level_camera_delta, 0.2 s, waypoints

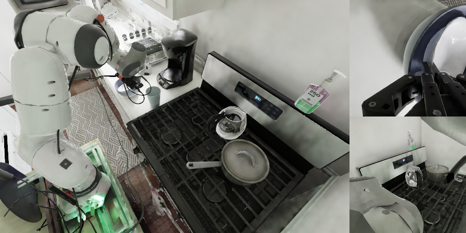R -271 727 825, -29 93 21, -76 -36 54, 6. Camera 793, 0 78 62, 100 0 0

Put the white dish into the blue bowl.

R501502498500500500494
